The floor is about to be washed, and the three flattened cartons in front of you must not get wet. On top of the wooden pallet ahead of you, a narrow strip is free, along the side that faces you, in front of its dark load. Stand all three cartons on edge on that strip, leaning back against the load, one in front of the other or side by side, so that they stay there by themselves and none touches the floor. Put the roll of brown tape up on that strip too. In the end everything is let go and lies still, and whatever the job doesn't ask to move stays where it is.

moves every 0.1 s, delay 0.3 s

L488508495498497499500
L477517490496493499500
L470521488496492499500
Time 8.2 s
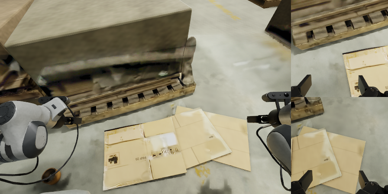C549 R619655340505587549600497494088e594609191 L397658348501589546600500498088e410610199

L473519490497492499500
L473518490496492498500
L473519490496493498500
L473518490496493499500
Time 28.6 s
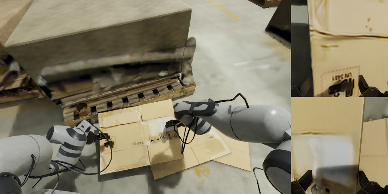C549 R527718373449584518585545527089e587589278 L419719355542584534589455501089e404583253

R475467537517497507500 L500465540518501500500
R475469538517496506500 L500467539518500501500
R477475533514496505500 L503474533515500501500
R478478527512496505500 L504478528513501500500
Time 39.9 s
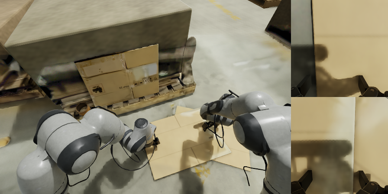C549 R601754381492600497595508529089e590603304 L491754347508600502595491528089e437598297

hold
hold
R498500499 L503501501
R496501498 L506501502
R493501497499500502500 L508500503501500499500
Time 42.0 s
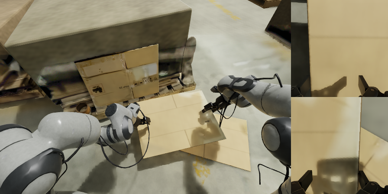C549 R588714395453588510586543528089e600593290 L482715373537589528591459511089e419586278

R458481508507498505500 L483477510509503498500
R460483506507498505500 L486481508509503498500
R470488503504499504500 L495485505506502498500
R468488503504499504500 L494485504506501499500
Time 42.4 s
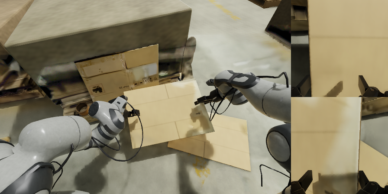C549 R574702403446581523582545535089e599590285 L467702383539582542590457500089e418584268

R463487504506498504500 L489484505507502499500
R455483507508498505500 L480481507509502499500
R467489502505498503500 L493487503505502498500
R469490503504498504500 L495488503506502498500
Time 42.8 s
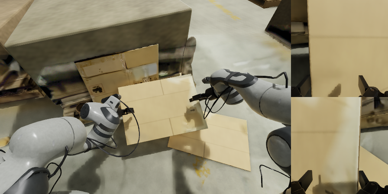C549 R566696407443576530580544540089e597590284 L458697386539577550590458495089e417584264

R463487505506498504500 L489485505508502499500
R453484508508497504500 L479482507510501500500
R467492504505498503500 L493488503506502499500
R469493505505498504500 L496489503506502499500
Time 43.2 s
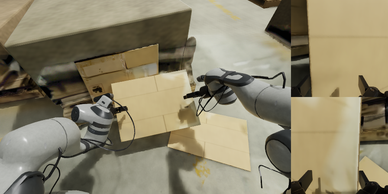C549 R557692410441572536579543544089e596590283 L450693389539573556591459491089e416583261

R463489506507497504500 L490486505508502500500
R453485509509497504500 L479483507511501500500
R466492504505498503500 L493490504507502499500
R469493505506497504500 L496490505507502499500
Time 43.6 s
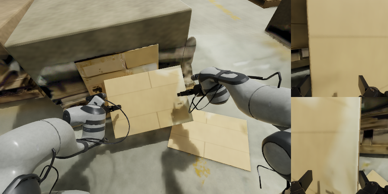C549 R545687415438565543577539551089e593590284 L438687392536566565592462487089e414583258

R464489508508496504500 L490487507509502500500
R454485511510497505500 L481484509512501501500
R467493505506498503500 L493490505508502500500
R470493507507498504500 L497490506508501501500
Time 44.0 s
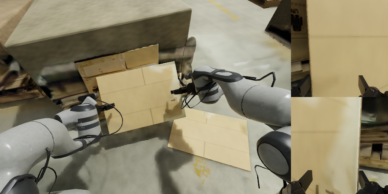C549 R535683419435558549575535557089e591591286 L428683395534559573593466484089e414583256

R465488511509496504500 L492487509511501501500
R456486514511496505500 L483484512514501502500
R459489515512497505500 L486487514514502503500
R462487517514497506500 L489487516515501503500
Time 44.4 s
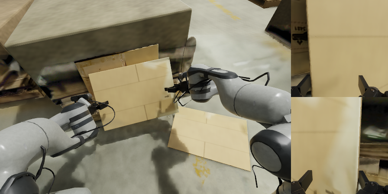C549 R525679425433549555573529562089e588594290 L419679398531550580594471482089e414583255

R468489514511497505500 L495490515512501502500
R469489516512496506500 L496490518513501503500
R469488520515496506500 L496487522516501505500
R475491514511497506500 L501491517512501503500
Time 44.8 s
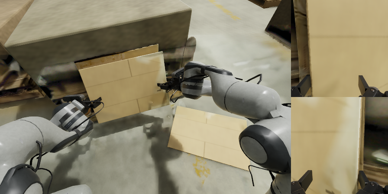C549 R514674433429535562570521568089e585598296 L408674403528535589595479478089e414583257

R478497514509497504500 L504497517510501503500
R479493516511497504500 L504493521511502504500
R480494513508497504500 L505496519509502502500
R482505509503498502500 L506505516503502501500
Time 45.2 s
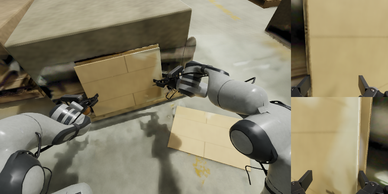C549 R508671442427520565568512573089e583604303 L403670410525520595597488477089e411583263

R482502508 L508501515
R482503510 L507502516
R483506507 L508505514
R485501501 L510501508
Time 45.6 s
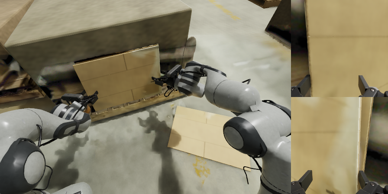C549 R505670449426512566567507574089e582609308 L400670417524512596597493476089e408584270

R486501499 L511501506502503500500
R486504498 L510503505
R485506500 L510506506
R485505500 L510504507
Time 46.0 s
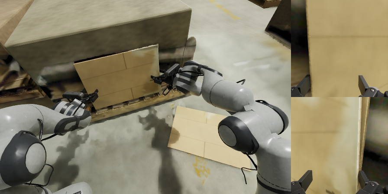C549 R504672454426512566567507574089e581613312 L399672422524512596597493477089e406584275

R486502498 L511501505
R487503496 L511501504
R487504495 L511503502
R487503495 L512502502
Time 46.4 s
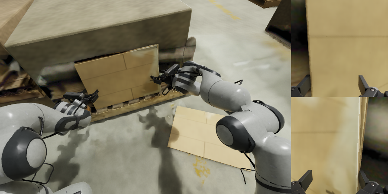C549 R503674456426512566567507574089e580616313 L398674423525511596597493476089e404585278

R487501495 L512500502
R487500495 L512499502
R487499495 L512499502
R487499495 L512499502
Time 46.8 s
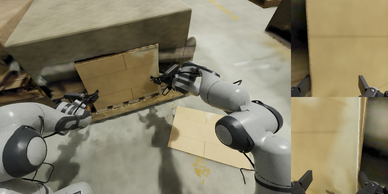C549 R503675456426512566567507574089e580616314 L398675424525511596597493476089e404585279

R487499495 L512499502
R487499495 L512499502
R487499495 L512499502
R492500496 L506499500
R497500498 L501500498
R506500499 L494499493
R515499499 L488498489
R523499489 L492497480498500500500
R524500476498500500500 L504498473497501500500
R520501473 L510498473497501501500
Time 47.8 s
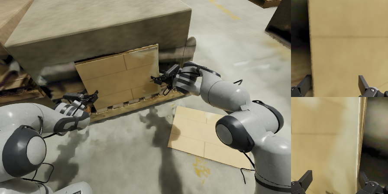C549 R505675456425512565566507575089e581615313 L397675422527511596596493474089e404585278

R521503477496501499500 L513501480496502501500
R524507479494501499500 L517505487493503500500
R526509478494501499500 L520506489492504500500
R526508478493502500500 L522506491491504501500
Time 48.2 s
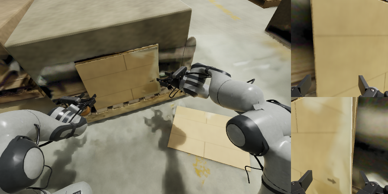C549 R515675448426513566567509574089e586607307 L398674413528515595596492473089e407584270

R526512480492502499500 L525509493490504501500
R527512480492502498500 L528509496489504501500
R517507487495501499500 L516505498494503500500
R517507487494502499500 L515505497494503500500
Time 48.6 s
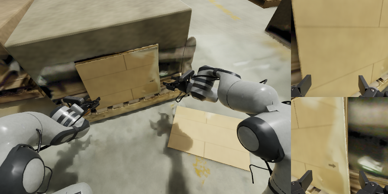C549 R526678439428520566569515570089e589601301 L406677408533527591594489468089e410583266

R521512485492502499500 L521510496492503501500
R529512480492503499500 L530511496489504501500
R519506486495502500500 L519505499493502501500
R517508487495501499500 L515507498494503500500
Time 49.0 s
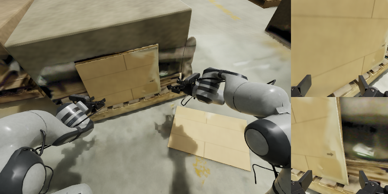C549 R534682433431528566572521566089e591597296 L415681407538537585593486465089e411583265

R521511485492502499500 L521511497492503500500
R530513481491503499500 L530512497490504501500
R518506486495502499500 L518505500494502501500
R516508487495502499500 L516507499494502500500
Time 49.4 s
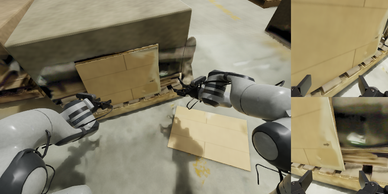C549 R542685428433533566574525562089e593594292 L423683406541545580591483463089e412583266

R521512485493503499500 L520512497493503501500
R530513481491503499500 L530512497491504501500
R519506488495502500500 L518506499494502501500
R516507488495502499500 L516507499494502501500
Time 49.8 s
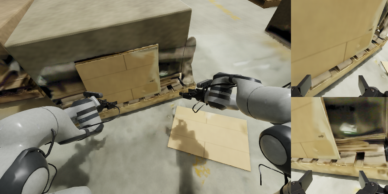C549 R553690421437541566578531555089e595592287 L434688404545555571589479460089e413584269

R521512485493503499500 L522511498493502500500
R529513481491504498500 L531513498492503501500
R519506488495502499500 L517507499495502501500
R516507488495502499500 L516507499495502501500
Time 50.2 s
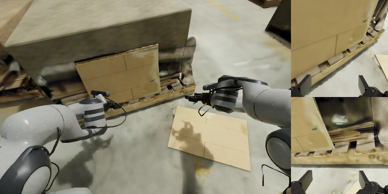C549 R562695415440548564580535548089e597590284 L444691403547562563588476458089e413584272

R522511486493503499500 L522511498493502501500
R531513481491504499500 L531514498492503501500
R518507488495502500500 L518508500496501501500
R516508488495502499500 L516507500496501501500
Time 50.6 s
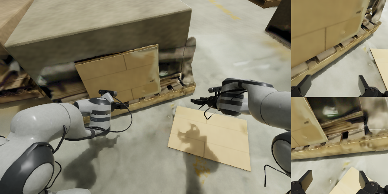C549 R572699409444555562583538541089e598589280 L454695402549568555586473457089e414585276

R522512486493503498500 L523510498494502501500
R530513482491504498500 L531514499492502501500
R518506489495502500500 L517509501496501501500
R517507489495502499500 L517508500496501501500
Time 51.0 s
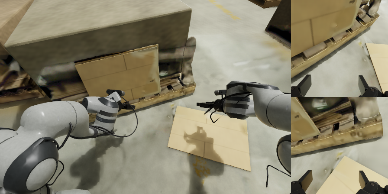C549 R580702404447560560585540535089e600588278 L462699401549572549586471457089e415586280

R523512486493504498500 L524510498495501501500
R530514482492504498500 L532514499494502502500
R517507488495502499500 L518509502497501501500
R517507489495502499500 L516508501496501501500
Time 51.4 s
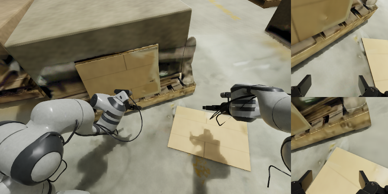C549 R589706398451566557587542527089e601587276 L472703400550576542585468458089e416588286

R522511486493504498500 L522510499495501501500
R531514482492505498500 L532514499494502502500
R519507489495502499500 L519510502497501501500
R517507490495502499500 L516508502497500502500
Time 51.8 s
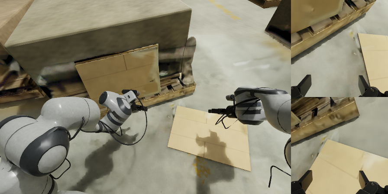C549 R600712391456573552589542517089e603587275 L483708399549580534584466458089e418590292

R522511487493504498500 L522510500496500502500
R531515483491504498500 L534514499495501502500
R519509490494502499500 L520510502497501501500
R517509491495503499500 L516509502497500502500
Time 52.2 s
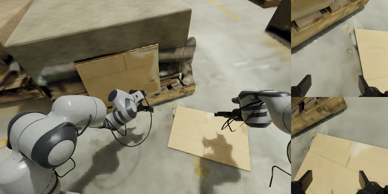C549 R610716385460578548591541509089e604587274 L493713398547583528584466459089e421593298

R522512488493504498500 L522510500496500502500
R531516483491504497500 L534515500495501502500
R520509490494503498500 L521511502497501501500
R517508492495503498500 L516509503498500502500
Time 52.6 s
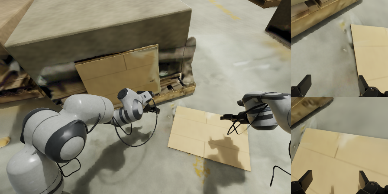C549 R619720380464583543592540500089e606587275 L503718398545586523585466460089e426597302

R522512488493503498500 L522510500497500503500
R532516484492504497500 L534515499496500503500
R521510490495503499500 L522511503498500502500
R517508492495503498500 L516509504498500503500
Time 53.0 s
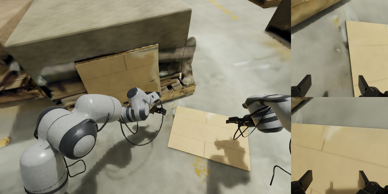C549 R629725374469588537593536492089e607587276 L513723397543588518586466461089e432602306

R522512489493503497500 L522510501497500503500
R532516485491504497500 L535515501497500503500
R521510491494503499500 L522512502
R516511492494502498500 L516512502497499504500
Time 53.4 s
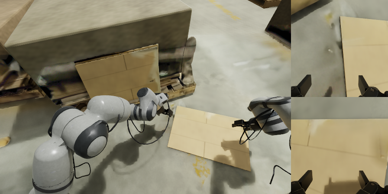C549 R639729368473591530593533484089e610588279 L524728397539591515587468462089e439608309

R518515488492503496500 L519514500495499506500
R521518487492503495500 L526516499496500507500
R514521490492503495500 L522522498495500509500
R507524490491502494500 L512524496493499511500
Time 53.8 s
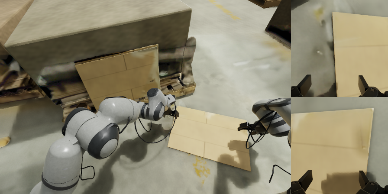C549 R648735363477595522593528476089e612590282 L534734396535593511589471464089e447615311

R504519493493501495500 L509515499495499508500
R500516496495501495500 L506515497496499507500
R497514496495501496500 L498515494495499508500
R496519494494500495500 L501516495495499509500
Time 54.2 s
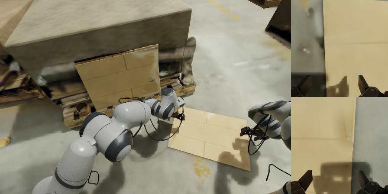C549 R652743358483598512594520471089e613593288 L541743394523597504592480466089e456625312

R498514497495500496500 L504512497496499506500
R500509499498501497500 L502509499498500503500
R500508500 L500507501500500501500
R500510500499500498500 L501507500
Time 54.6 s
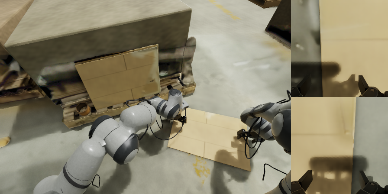C549 R651750356490599504594511469089e611596294 L543750391510599498594490468089e461635313

R500507501 L502504500
R500504502 L501503501
R500504501 L500503501
R500505501 L501504500
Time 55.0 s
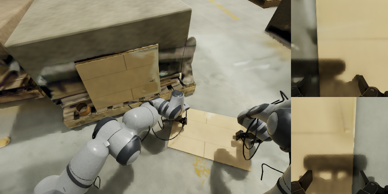C549 R651754355492600502595508468089e610598297 L543754391508600497595492468089e463639314

R501505501 L502504501
R501504501 L501502501
R501504501 L501502501
R500504502 L500503500
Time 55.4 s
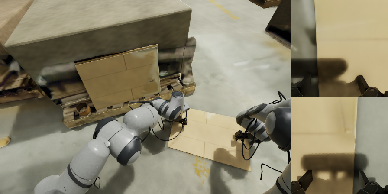C549 R650755355492600502595508468089e610599298 L543755391508600497595492469089e463640314

R500503502 L500504500
R501502501 L500503500
R501501500 L500503500
R501501501 L500503500
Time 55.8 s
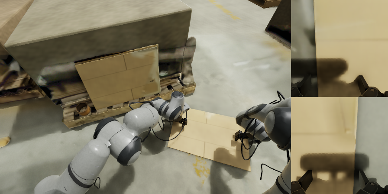C549 R650756356492600502595508468089e610599299 L543755391508600497595492469089e463640314

L500503500
L500503500
L500504500
L500503500
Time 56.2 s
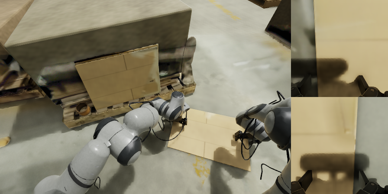C549 R650756356492600502595508468089e611600299 L543755391508600497595492469089e463640314

L500503500
R498500500 L504501499
R495499501501500501500 L508499498
R492498502501500502500 L510499497499500499500
R490498502 L509499497499500498500
R490498501500500503500 L508499498499500497500
R489498501501500503500 L509498498499500497500
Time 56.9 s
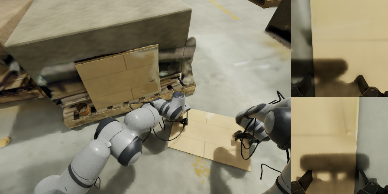C549 R650756356492600503594509468089e611600299 L545755391508600497595492468089e464641314

R488486502502500506500 L507487497498500493500
R485475503503499509500 L505475497498500489500
R476460508506497513500 L495460496498499485500
R470455510508496514500 L488455492499498484500
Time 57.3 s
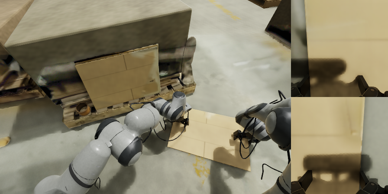C549 R648755357489599504594512468089e611598297 L547755390510599497594490469089e463640314

R462457512508495513500 L478456490502497484500
R457459513508494511500 L473458489504496484500
R453462516509493509500 L468461488505495486500
R450464516509493508500 L467463488506495488500
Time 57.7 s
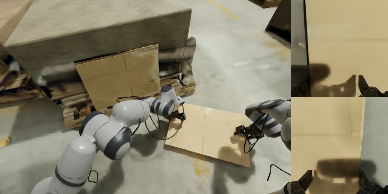C549 R642740361474596513592528474089e612592286 L540740392527596496592473471089e452624314

R448467517509492507500 L465466488507495491500
R447469517509491506500 L465468487508495491500
R452474515508492505500 L471473488507496493500
R457479511507494505500 L478478489506497495500
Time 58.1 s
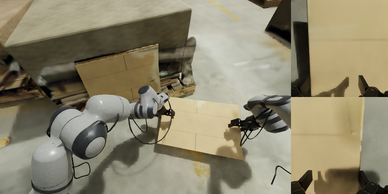C549 R627724368463590523591540488089e608587276 L523724390543590506588460476089e436605307

R461482510506494504500 L483481491506497496500
R470488506503496503500 L493486493504499496500
R468488507503496503500 L491486492504499497500
R465486509505495503500 L487483495505498497500
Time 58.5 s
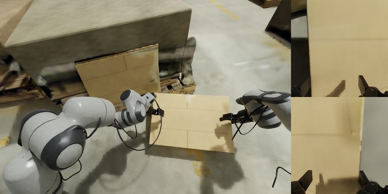C549 R614716375458586530590544500089e605586271 L508716388548586517587456477089e427595297

R456481512507493504500 L479480492507497496500
R468487507504495503500 L491486491504498497500
R470489506504496503500 L494488493504499497500
R464486509505495503500 L488486496505498498500
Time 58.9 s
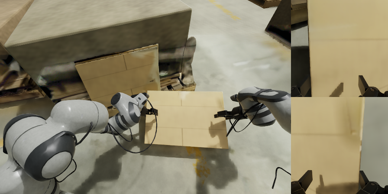C549 R603710380454582534589545510089e604585269 L496710388550582527587455478089e422590290

R454483513506494503500 L478482494507497497500
R468488507504495502500 L492486492504499498500
R471490506504496503500 L495488494504499498500
R464487508505495503500 L489487497505499498500
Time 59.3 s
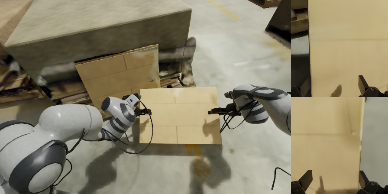C549 R593705386451579538587545519089e602585268 L486705387549579536587456479089e420587282

R454484512507493503500 L479484496508498498500
R467490507504495502500 L492488495505499498500
R470492506504496503500 L496489496504499498500
R464489509505495503500 L490487498506499498500
